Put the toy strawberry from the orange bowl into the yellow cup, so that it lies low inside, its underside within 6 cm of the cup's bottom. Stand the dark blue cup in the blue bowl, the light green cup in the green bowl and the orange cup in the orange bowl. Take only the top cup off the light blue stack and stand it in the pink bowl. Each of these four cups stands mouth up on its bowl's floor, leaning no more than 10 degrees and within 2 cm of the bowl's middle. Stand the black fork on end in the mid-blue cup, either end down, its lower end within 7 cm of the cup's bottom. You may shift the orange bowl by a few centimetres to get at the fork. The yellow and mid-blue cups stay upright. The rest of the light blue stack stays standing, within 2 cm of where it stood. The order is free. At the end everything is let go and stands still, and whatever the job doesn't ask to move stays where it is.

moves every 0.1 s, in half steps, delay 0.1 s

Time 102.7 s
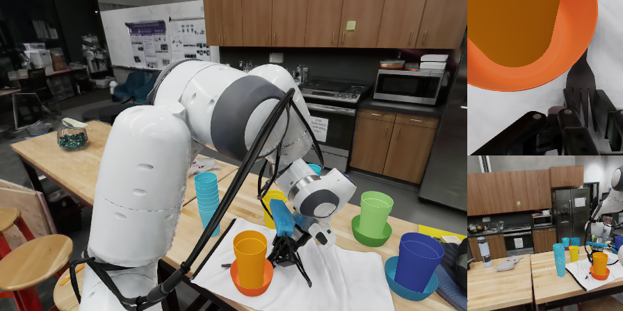C526 R519663397444583498497501600021e493524340

R494506502
R494506502
R496504501
R495496513
R494486523
R495460528
R497434527
R511394526503496493490
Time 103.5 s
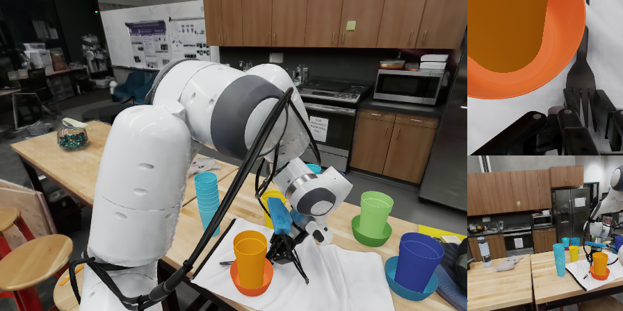C526 R517662400444583498497500600021e492524340

R519362523505492489490
R529356531509486479490
R536364538514480471490
R539380541515474465490
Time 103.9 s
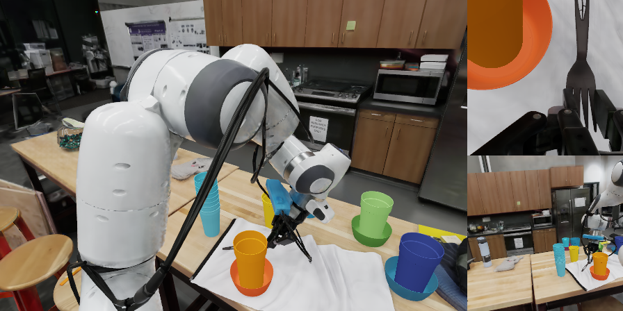C526 R521648406451587500493496600021e484519338

R542394539517468461490
R551404538517464459490
R555408537516464457490
R558410537516464457490
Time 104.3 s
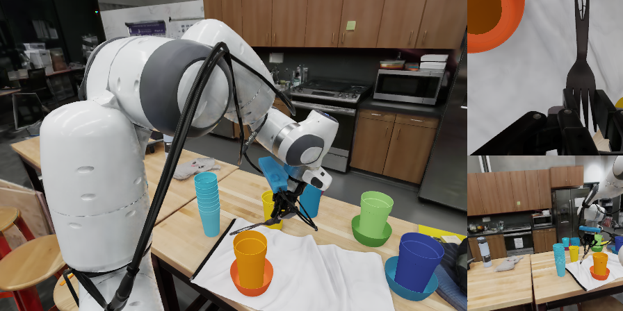C526 R526633414468594505480488597021e474515334

R558408540516464457490
R558408540518464456490
R559408542517464454490
R558406540515466455490
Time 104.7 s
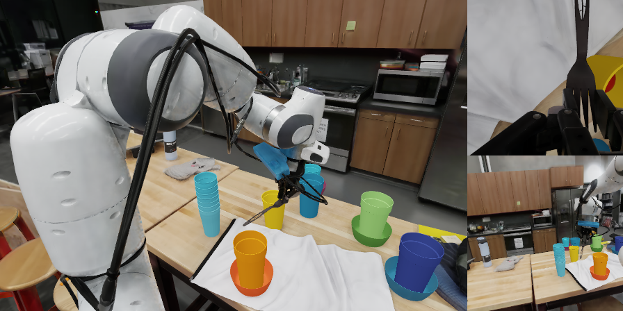C526 R533621423487598512463484591021e467513332

R558408540515466455490
R556408541515466455490
R559408542515466455490
R556408541514466454490
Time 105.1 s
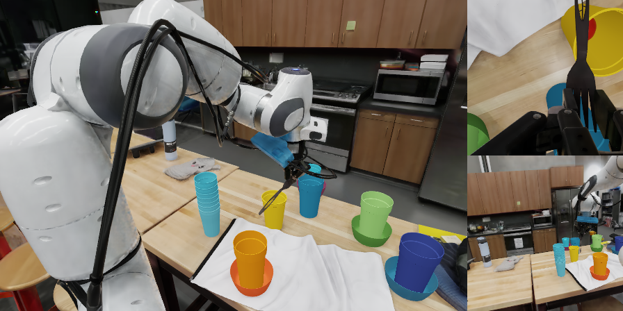C526 R540609431506597522447484583021e462511330

R557408543514466454490
R555408544512466455490
R555408544512466455490
R552416539512468458490
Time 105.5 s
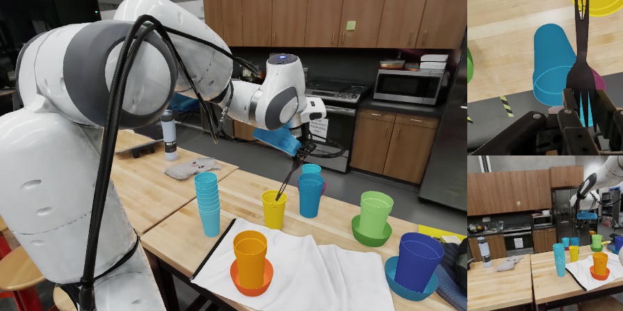C526 R547597440523591535433489573021e459511328

R550422536510470461490
R537446521505478472490
R526466509499486481490
R519480499495490489490
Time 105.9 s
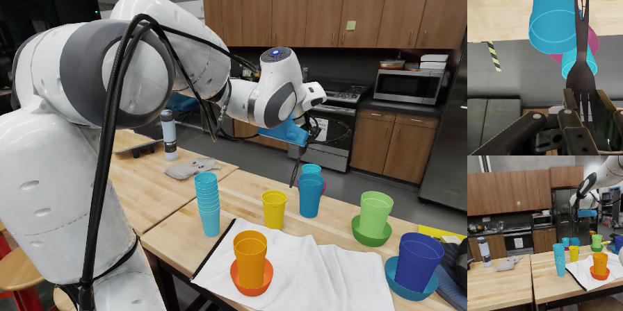C526 R552587446533583544424496565021e459511328

R515486497494492492490
R514488495494494495490
R514488495494494495490
R514490495495496496490
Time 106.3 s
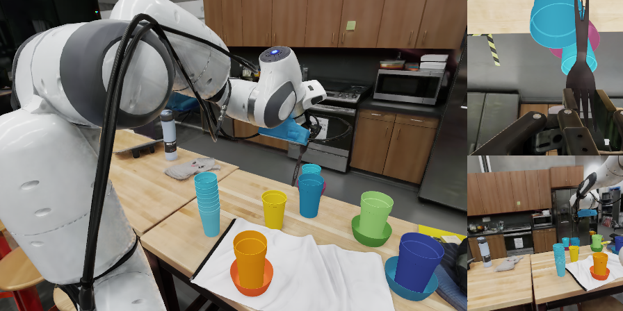C526 R552586446534582545422498563021e459511328

R511494495
R505498494
R500502497
hold
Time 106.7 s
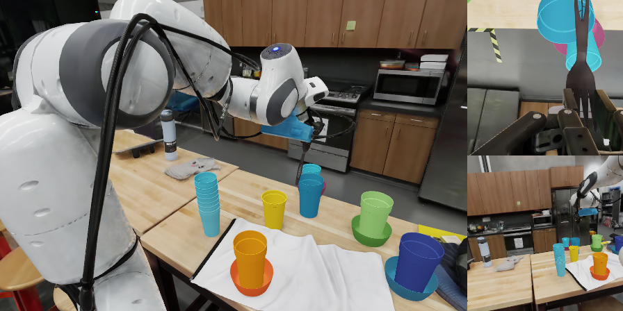C526 R554585445535582544421500562021e459511328

hold
hold
hold
hold
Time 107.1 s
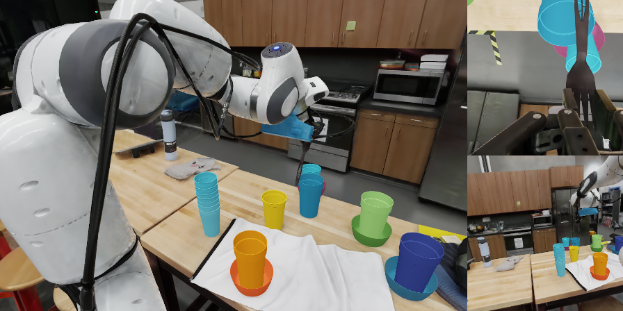C526 R554585445535583544421500562021e459511328

R514500520507500495490
R528500536513500491490
R543498558521500485490
R555500574526502482490
R555518579527502483490
R554534577527502483490
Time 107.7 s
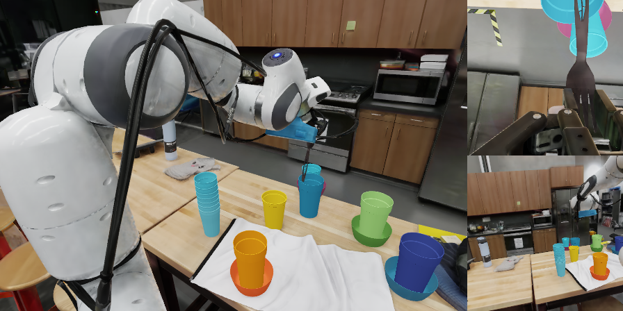C526 R559584451540577550421502561021e464512331

R540558560522502489490
R527574542517502496490
R517582525512502499490
R508582519510502500490
